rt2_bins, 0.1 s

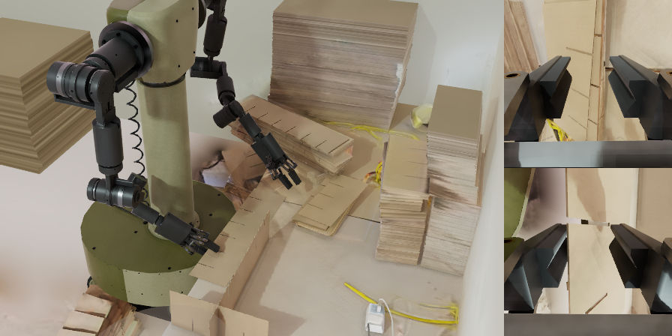R 222 -153 7, 81 18 -55, 57 -4 82, 34. L 403 182 111, 68 -13 -72, -71 13 -69, 33. Camera 873 -1534 1388, -28 78 -56, 94 34 0

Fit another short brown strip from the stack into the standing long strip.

0 128 128 128 128 128 128 140 129 128 129 128 128 128 140
